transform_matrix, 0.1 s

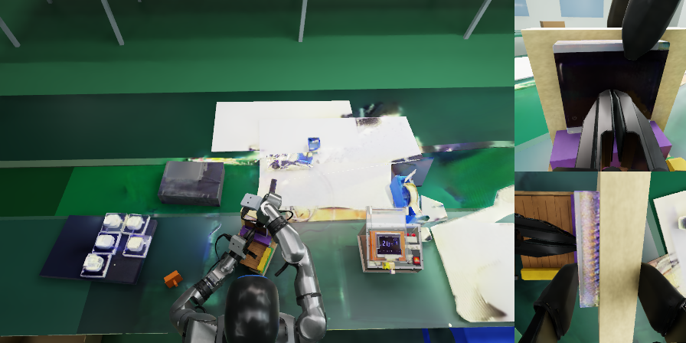R 371 -17 200, 11 24 -97, 91 -42 0, 44. L 347 12 164, 83 -56 3, -56 -83 1, 2. Camera -97 -6 1178, 57 0 -82, -1 -100 -1
right matrix: 0.408 0.907 0.108 0.371 0.875 -0.422 0.236 -0.017 0.260 -0.001 -0.966 0.200; gripper: 0.044
left matrix: -0.023 -0.564 0.825 0.347 0.024 -0.826 -0.564 0.012 0.999 0.006 0.032 0.164; gripper: 0.002

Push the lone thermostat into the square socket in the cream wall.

right matrix: 0.401 0.910 0.105 0.370 0.878 -0.415 0.241 -0.014 0.262 -0.005 -0.965 0.201; gripper: 0.000
left matrix: -0.010 -0.568 0.823 0.350 0.012 -0.823 -0.568 0.010 1.000 0.004 0.016 0.160
